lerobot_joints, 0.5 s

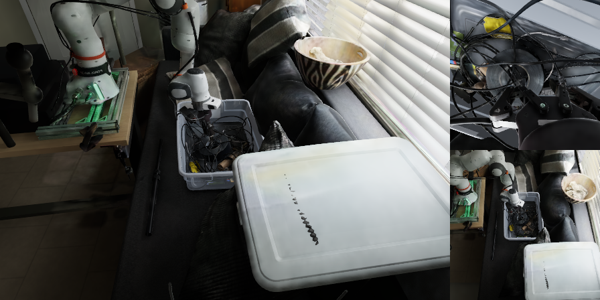R joints 0 66 1 -125 19 199 -37, 449 -40 -251, 12 -8 -99, -31 94 -12, 65. Camera 366 -1152 624, 11 75 -66, 99 -15 0
{"j1.pos": 0.2, "j2.pos": 66.0, "j3.pos": 1.0, "j4.pos": -124.5, "j5.pos": 19.1, "j6.pos": 198.8, "j7.pos": -36.7, "grip.pos": 75}

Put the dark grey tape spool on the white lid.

{"j1.pos": -0.4, "j2.pos": 70.2, "j3.pos": 1.1, "j4.pos": -120.6, "j5.pos": 18.5, "j6.pos": 199.7, "j7.pos": -36.9, "grip.pos": 75}
